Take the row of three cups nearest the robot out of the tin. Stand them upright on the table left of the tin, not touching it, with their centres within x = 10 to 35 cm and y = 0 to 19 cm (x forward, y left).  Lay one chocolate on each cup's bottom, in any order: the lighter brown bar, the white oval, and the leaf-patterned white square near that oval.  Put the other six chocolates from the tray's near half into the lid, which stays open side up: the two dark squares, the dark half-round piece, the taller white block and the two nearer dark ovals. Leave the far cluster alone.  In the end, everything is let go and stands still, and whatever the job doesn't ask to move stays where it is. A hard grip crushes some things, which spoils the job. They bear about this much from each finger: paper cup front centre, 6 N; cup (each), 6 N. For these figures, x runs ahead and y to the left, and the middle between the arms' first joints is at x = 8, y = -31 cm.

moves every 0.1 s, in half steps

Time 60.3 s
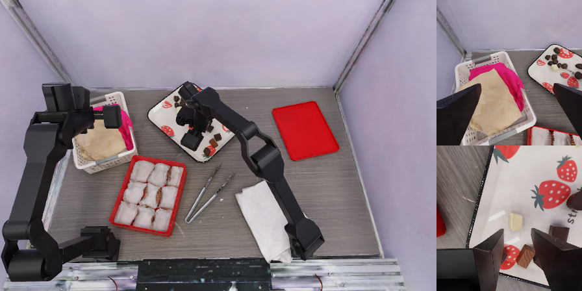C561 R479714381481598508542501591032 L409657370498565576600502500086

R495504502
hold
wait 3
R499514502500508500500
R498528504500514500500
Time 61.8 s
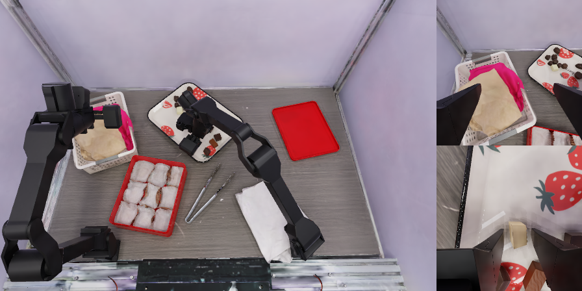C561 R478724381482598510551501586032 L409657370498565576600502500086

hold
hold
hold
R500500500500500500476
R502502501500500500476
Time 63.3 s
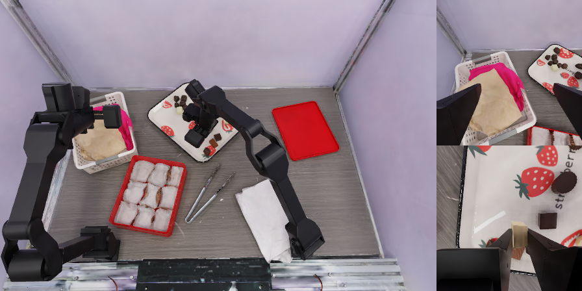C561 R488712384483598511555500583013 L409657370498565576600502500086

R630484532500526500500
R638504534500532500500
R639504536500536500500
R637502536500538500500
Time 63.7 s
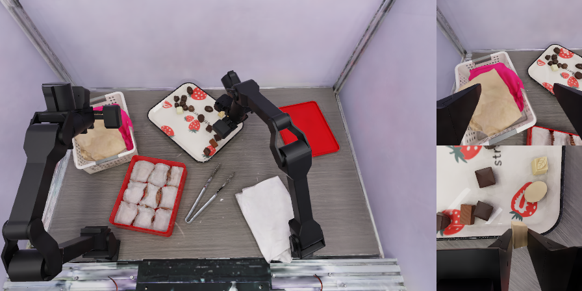C561 R516712391486598514572501569013 L409657370498565576600502500086

R640502535500540500500
R640502535502540501500
R641502537502540501500
R639500536502536501500
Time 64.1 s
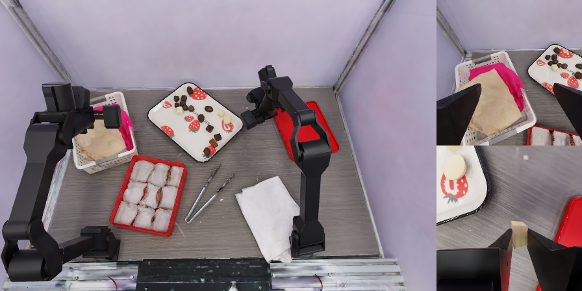C561 R544712397490598518588500547013 L409657370498565576600502500086

R639500536500534500500
R625512533500528500500
R614520530500522500500
R578532521500514500500
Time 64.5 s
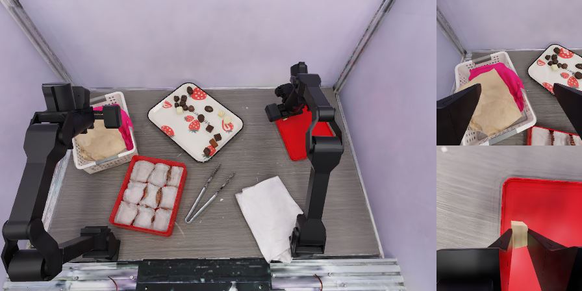C561 R568716403494598519596500529013 L409657370498565576600502500086

R548538514502510501500
R519538506
R507532503
R501522503
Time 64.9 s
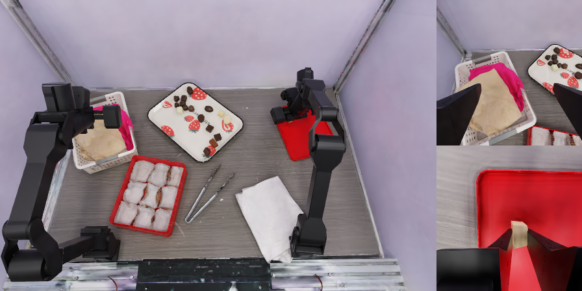C561 R572723404494598519596500526013 L409657370498565576600502500086

R501514503
R502506501
R500502500
hold
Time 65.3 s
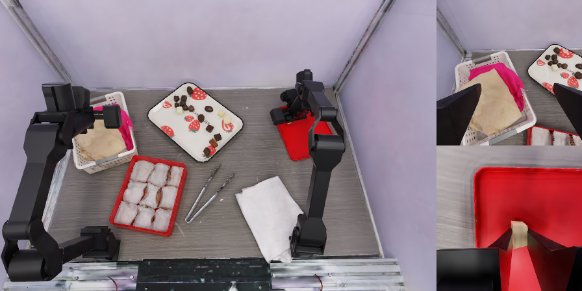C561 R572724404494598519596500526013 L409657370498565576600502500086

hold
hold
R502496501500500500528
R500494500500500500528
R499494502500500500519
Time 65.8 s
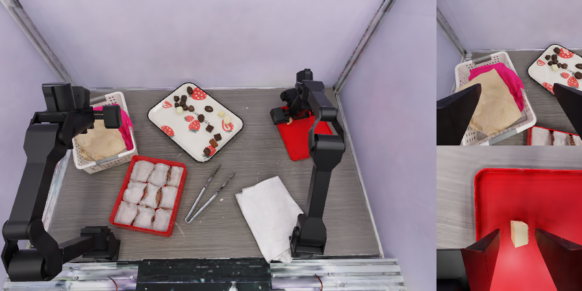C561 R572724404494598519596500526042 L409657370498565576600502500086

hold
hold
hold
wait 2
R500480500
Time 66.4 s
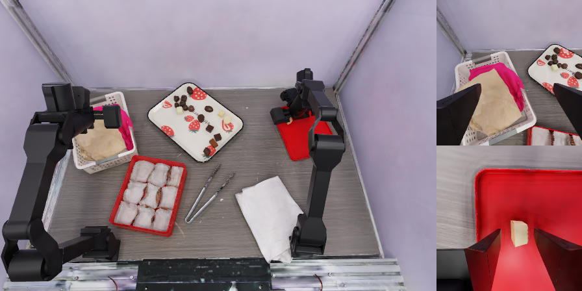C561 R572723404494598519596501526039 L409657370498565576600502500086

R498462499
R454448495502492501500
R413446489502484501500
R381464483502472501500
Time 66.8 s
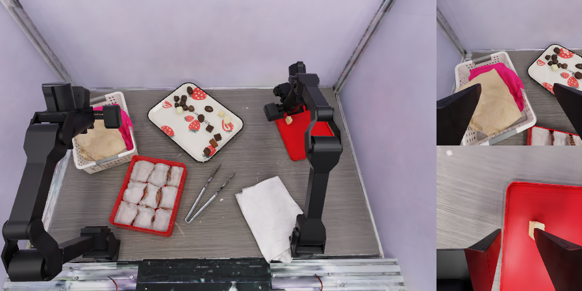C561 R561714403492598519594501534039 L409657370498565576600502500086

R371480481502466501500
R365492480502458501500
R365496480503454499500
R362494482504452502500
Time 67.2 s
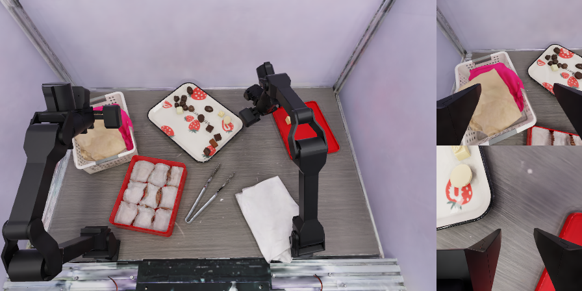C561 R534712400486597518580500559039 L409657370498565576600502500086

R365496480502452501500
R365496480502454501500
R366498481502456501500
R372502484501464503500
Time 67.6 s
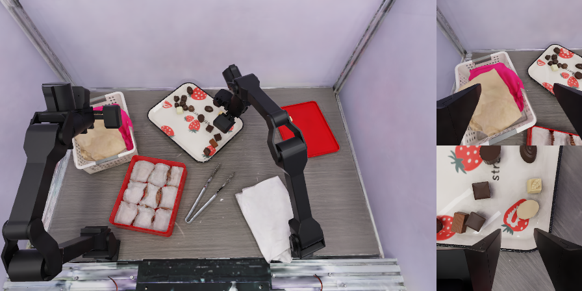C561 R507712396480597514558500581039 L409657370498565576600502500086

R381508483501472503500
R417514490502484501500
R448520495500492500500
R480514500
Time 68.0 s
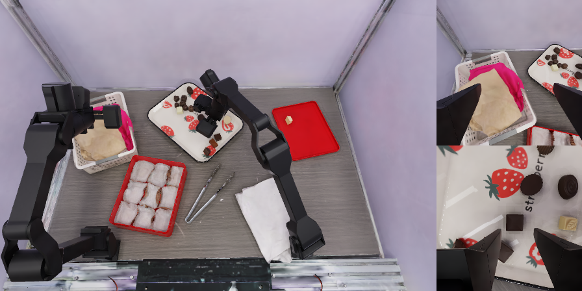C561 R492715394478597511549501587039 L409657370498565576600502500086

R494502499
hold
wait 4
R499514502
R497528501
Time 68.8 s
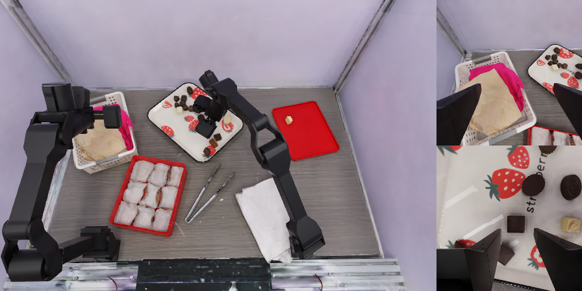C561 R492716394478597511549501587039 L409657370498565576600502500086

R497536503
R497536503
R495530502
R496522505
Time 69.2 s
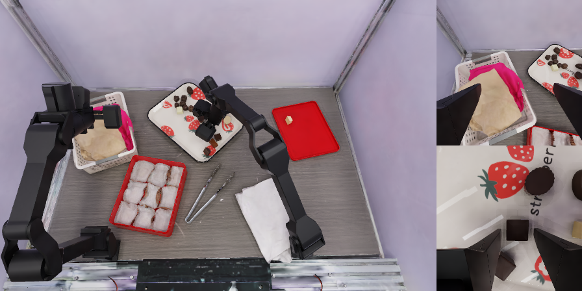C561 R491723395478597511549501587039 L409657370498565576600502500086

R498518504
R497514501
R498508499
hold
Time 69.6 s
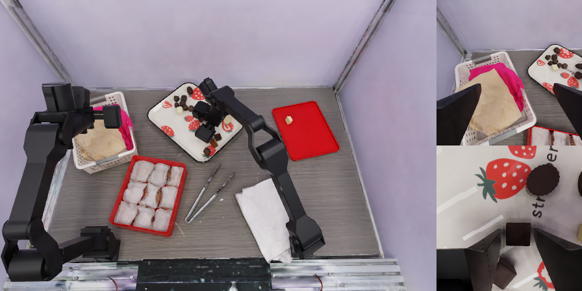C561 R491725395478597511549501587039 L409657370498565576600502500086

hold
hold
hold
R501500503502500501477
R500500500502500501477
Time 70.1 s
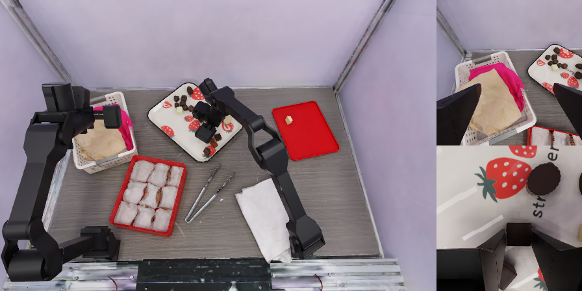C561 R491725395478597512549501587026 L409657370498565576600502500086

R500502500500500500488
R500498500500500500493
R500500500500500500493
R500500500500500500493
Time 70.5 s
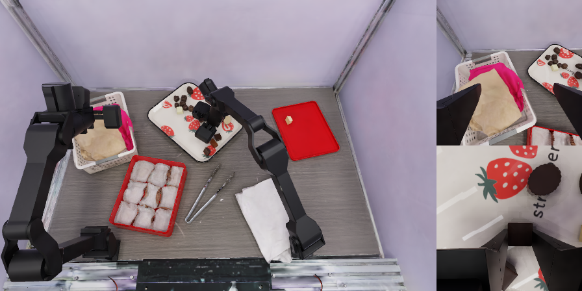C561 R491725395478597512549501587023 L409657370498565576600502500086

hold
R500476500
R501456498
R540438498500506500490
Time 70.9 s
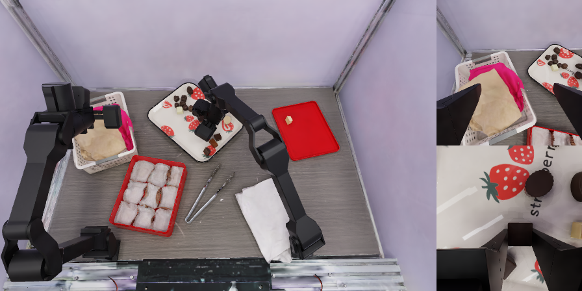C561 R492720395478597512549501587023 L409657370498565576600502500086

R580430497500512500490
R619458497500520500504
R638488494500528500500
R645508493500534500500
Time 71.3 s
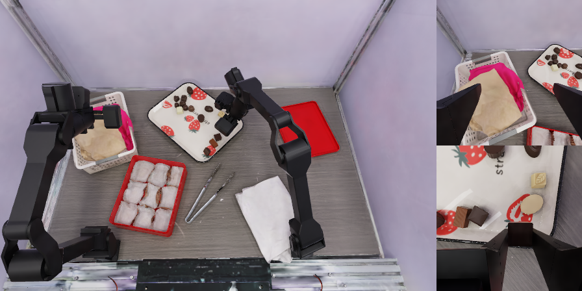C561 R515712394480597515562500578023 L409657370498565576600502500086

R648508496500538500500
R648506496500540500500
R648506496498540499500
R646506496498538499500
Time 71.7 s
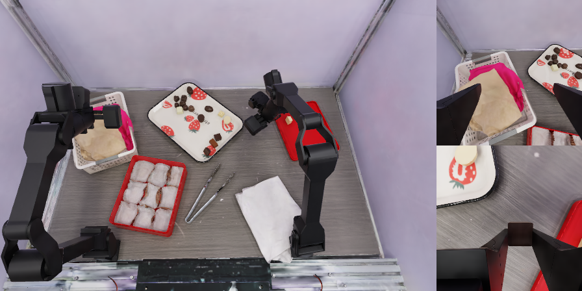C561 R545713393485597520581500558023 L409657370498565576600502500086

R644506495500536500500
R633514495500530500500
R622524494500526500500
R581534498500516500500
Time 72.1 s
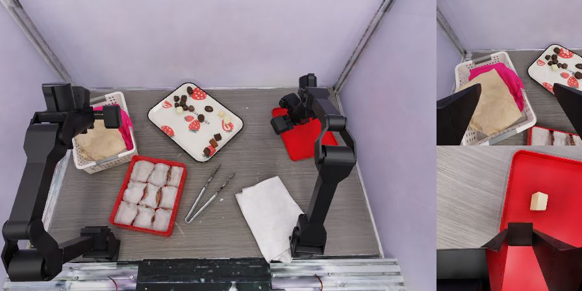C561 R570716392490597523592500540023 L409657370498565576600502500086

R551544498499508502500
R522540499
R509534500
R500524500
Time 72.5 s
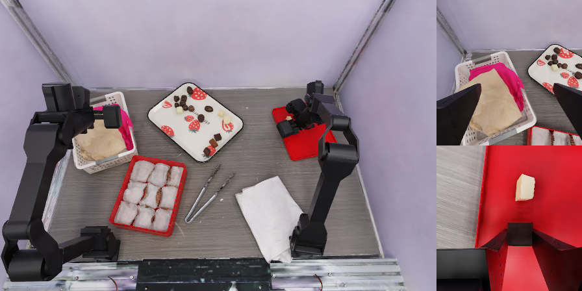C561 R575723392490597523593501538023 L409657370498565576600502500086

R497518501
R500510500
hold
hold
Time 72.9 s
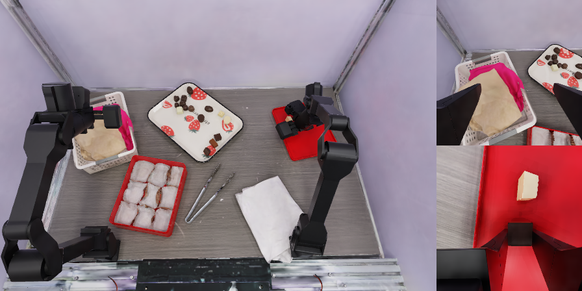C561 R575725392490597523592501538023 L409657370498565576600502500086

hold
hold
R500500500500502500521
R498496499500502500521
R498496499500500500514
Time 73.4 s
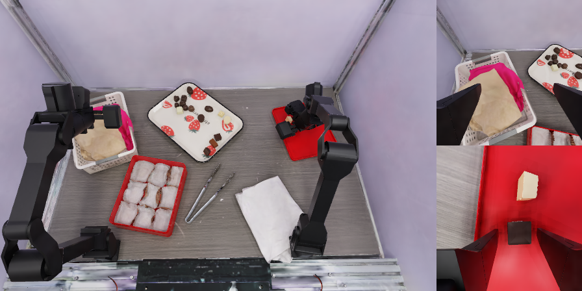C561 R575725392490597523593501538045 L409657370498565576600502500086

hold
hold
hold
hold
R500480500
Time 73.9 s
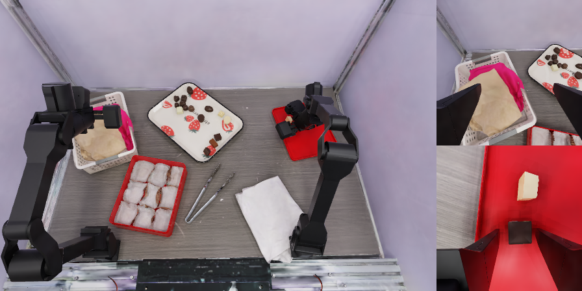C561 R575724392490597523593501538043 L409657370498565576600502500086

R498462499
R458446506504502502500
R418444508504504502500
R385460513506506502500
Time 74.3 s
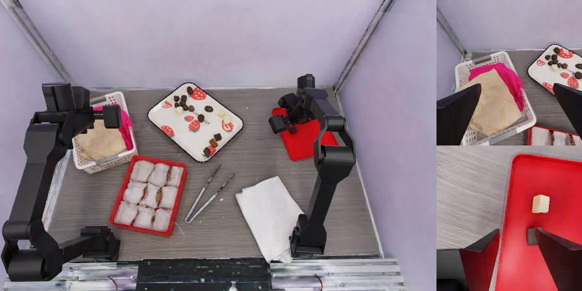C561 R564714393489596525593501537043 L409657370498565576600502500086

R374474515509508504500
R365490514511510505500
R365492515513510506500
R368496517513512506500
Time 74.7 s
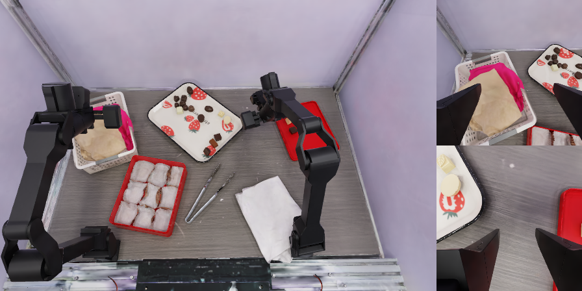C561 R537712396489594533595500531043 L409657370498565576600502500086

R367496516513512506500
R367494516513512506500
R367494516513512506500
R367496516512510503500
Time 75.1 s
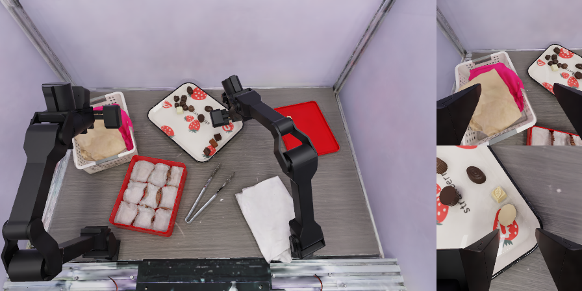C561 R510711400489590542597500524043 L409657370498565576600502500086

R368498517510510502500
R376502518509508504500
R385508518507506503500
R423514517504504502500
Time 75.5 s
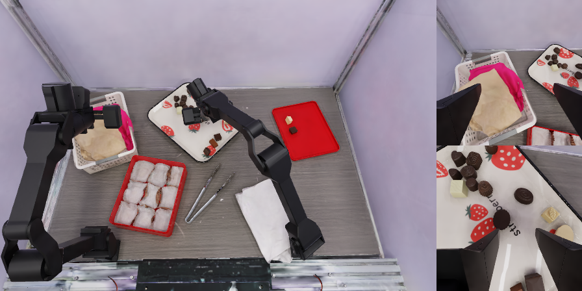C561 R487713403490587548598500520043 L409657370498565576600502500086

R453518512
R483512508
R496506505
hold
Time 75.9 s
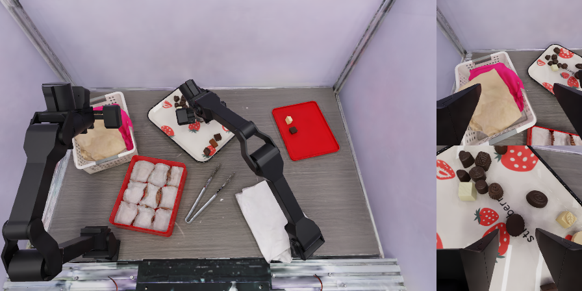C561 R483715405491587548598500519043 L409657370498565576600502500086

hold
hold
R500514504
R498526510
R499536513
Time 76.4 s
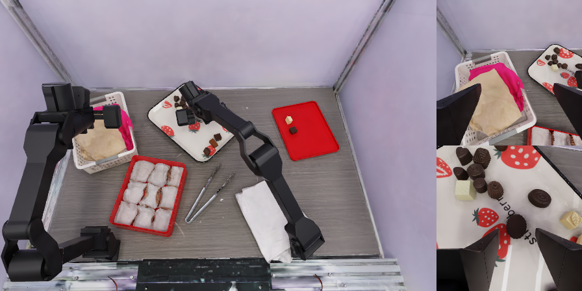C561 R482718406491587548598500519043 L409657370498565576600502500086

R498536514
R497528512
R497520507
R498516506
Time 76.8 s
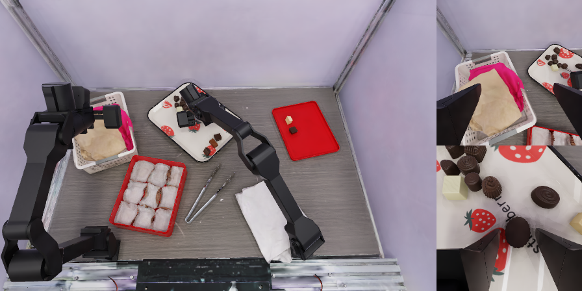C561 R482724408491587548598500519043 L409657370498565576600502500086

R498510506
R500506504
hold
hold
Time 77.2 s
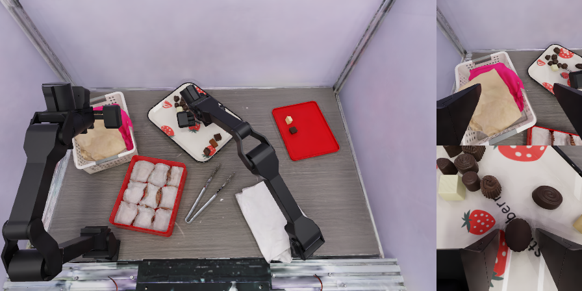C561 R482725408491587548598500519043 L409657370498565576600502500086

hold
R498500499502500501476
R501502498502500501476
R501502498500500500488
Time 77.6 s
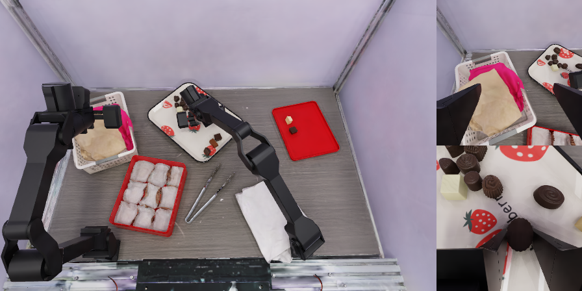C561 R482725408490587549598500519025 L409657370498565576600502500086

R500502500500500500494
R501500503500502500494
R501502498500500500494
R500500500500500500504
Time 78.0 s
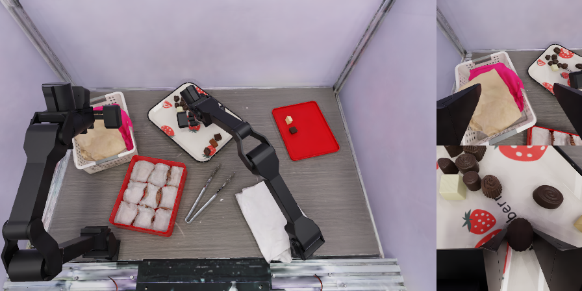C561 R482725408491587549598500519025 L409657370498565576600502500086

hold
hold
hold
hold
R500478500
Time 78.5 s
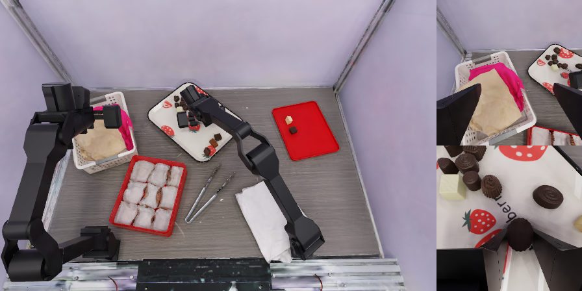C561 R482725408491587548598500519025 L409657370498565576600502500086

R501456498
R538436488500506500500
R577426479502510501500
R616456470500518500500
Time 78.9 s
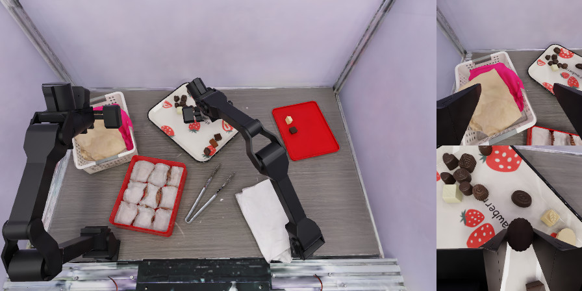C561 R492713405493587549599500514025 L409657370498565576600503500086

R633488464500524500500
R642506459500530500500
R644506460500534500500
R641500461502536501500
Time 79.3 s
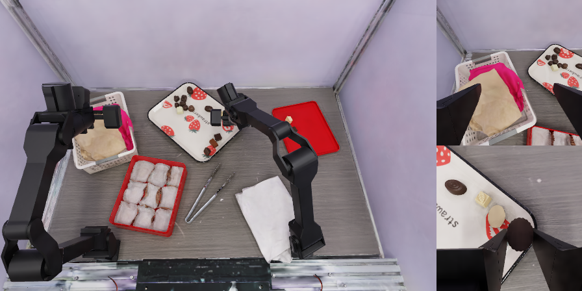C561 R520713397504587549600500493025 L409657370498565576600503500086

R643504462500536500500
R644504460500536500500
R641504461502536501500
R642504459500534500500
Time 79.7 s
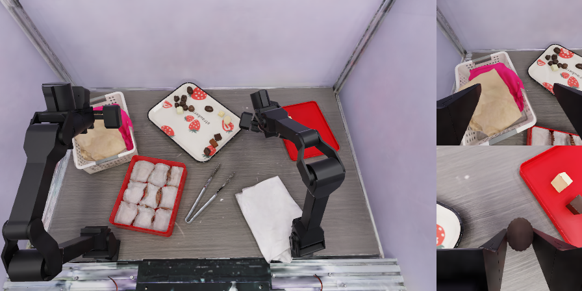C561 R549713388516587547595500468025 L409657370498565576600503500086

R643502462500532500500
R631510463500526500500
R617522466501522498500
R579534478500514500500
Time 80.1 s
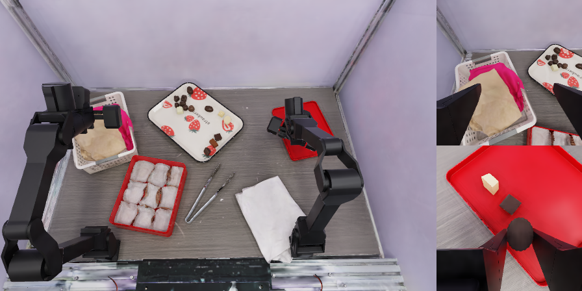C561 R574716381524587543588499452025 L409657370498565576600503500086

R551540487500508500500
R521536496
R510532498
R500522500
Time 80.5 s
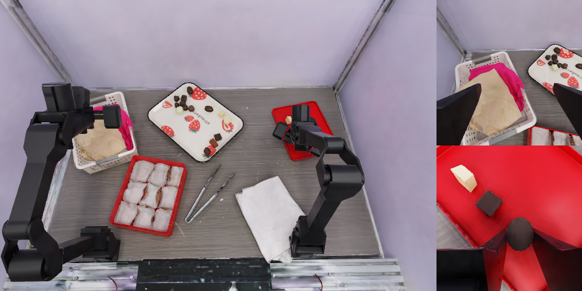C561 R578723380525587542586499450025 L409657370498565576600503500086

R502518501
R500508500
hold
hold
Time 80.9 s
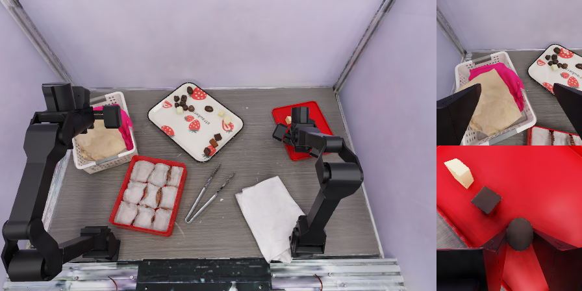C561 R579725379525587542586499450025 L409657370498565576600503500086

hold
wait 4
R500498500500502500516
R500496500500502500516
R500496500500500500511
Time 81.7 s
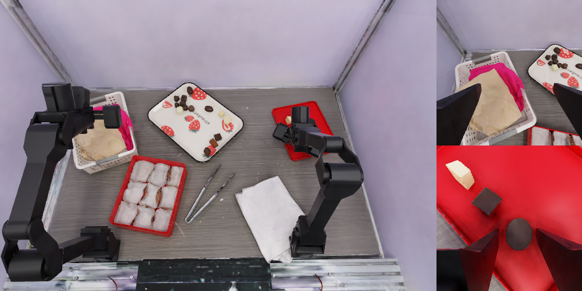C561 R578725380525587542586499450042 L409657370498565576600503500086

hold
hold
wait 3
R500478500
R498456499
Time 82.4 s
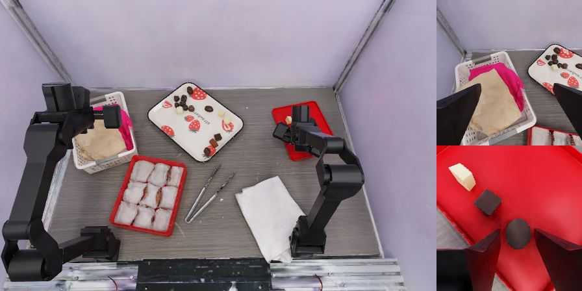C561 R578722379525587542586499450039 L409657370498565576600503500086

R450442504497470501500
R405442507495440502500
R382458512493412501500
R384476511492400499500
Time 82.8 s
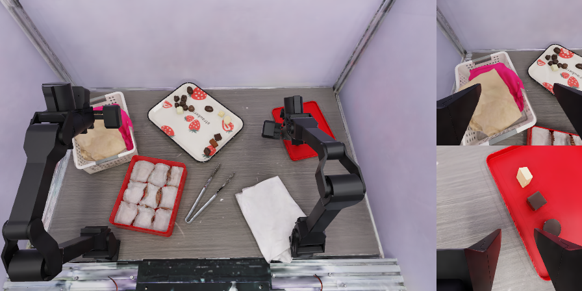C561 R561712381504589545600500491039 L409657370498565576600503500086

R394490508491396496500
R399494506489396495500
R404498504490394493500
R409498504491396492500
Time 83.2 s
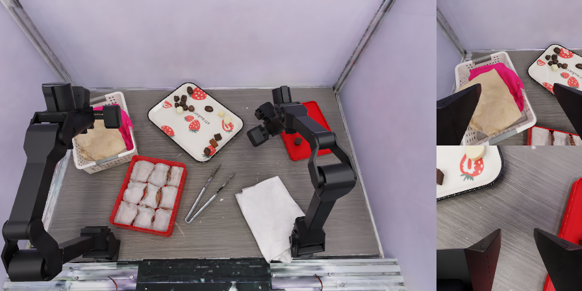C561 R541711383477592531580500560039 L409657370498565576600503500086

R409498504493396491500
R409498504494396489500
R404498506497396488500
R399498506499396487500
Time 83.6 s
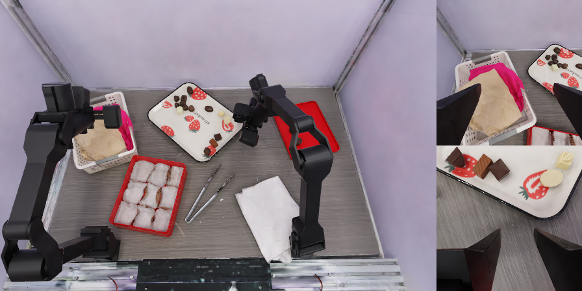C561 R522711384470595506519500598039 L409657370498565576600503500086

R390502507501402487500
R384506506500408489500
R413516506501442494500
R445518502502470496500
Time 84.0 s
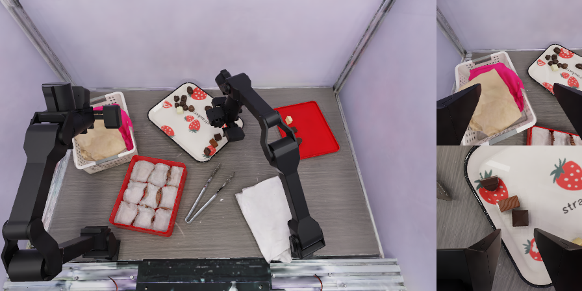C561 R502713384476596490466501594039 L409657370498565576600503500086

R479514504501492498500
R492504503
hold
hold
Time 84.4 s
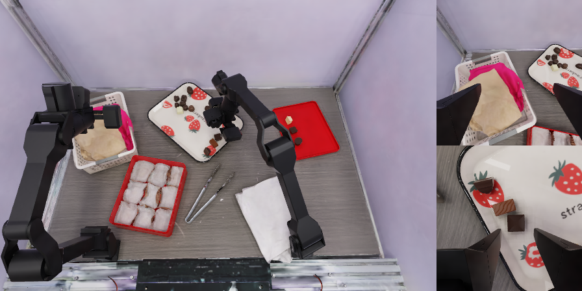C561 R500715385476597490465501594039 L409657370498565576600503500086

hold
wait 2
R498514499500498500500
R494526499500496500500
R492536499500494500500
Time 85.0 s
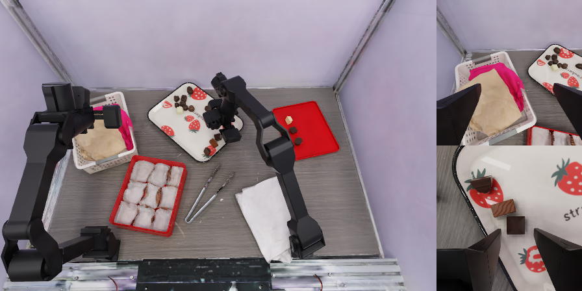C561 R500718385477597490463501593039 L409657370498565576600503500086

R494536499
R496530498
R496526498
R496518498
